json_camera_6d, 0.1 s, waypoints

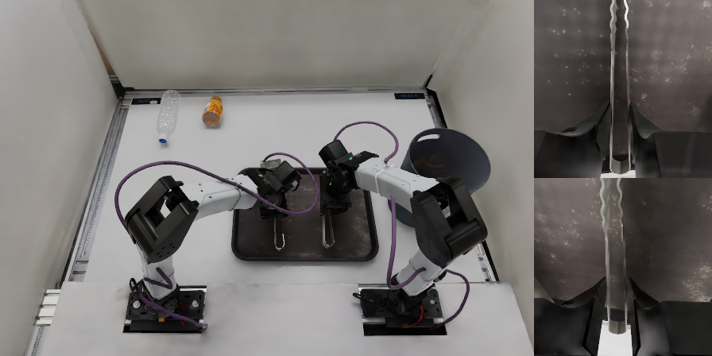R 171 94 986, -15 35 92, 99 9 12, 21. L 31 102 996, 15 14 98, 98 -14 -13, 21. Camera 945, -2 -52 -86
{"right": {"position": [0.171, 0.094, 0.986], "rotation": [0.042, -0.931, 0.363, 0.988, 0.093, 0.123], "gripper": 0.021}, "left": {"position": [0.031, 0.102, 0.996], "rotation": [-0.123, -0.980, 0.159, 0.981, -0.144, -0.132], "gripper": 0.021}}

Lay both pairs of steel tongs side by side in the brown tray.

{"right": {"position": [0.169, 0.100, 0.999], "rotation": [0.060, -0.940, 0.335, 0.991, 0.097, 0.096], "gripper": 0.000}, "left": {"position": [0.039, 0.100, 0.999], "rotation": [-0.135, -0.983, 0.125, 0.978, -0.152, -0.144], "gripper": 0.000}}
